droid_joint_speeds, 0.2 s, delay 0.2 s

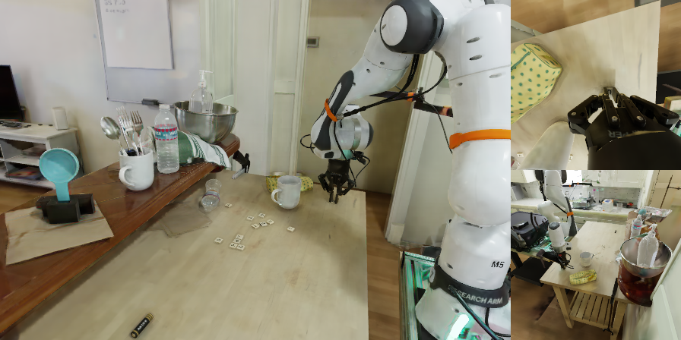R joints -26 20 -23 -133 17 152 -145, 326 -408 14, 0 -1 -100, -99 15 0, 17. Camera 209 639 517, 36 -86 -37, -92 -40 4

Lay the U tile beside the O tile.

[0.18, -0.22, -0.07, -0.23, -0.16, 0.03, 0.44, 0.92]
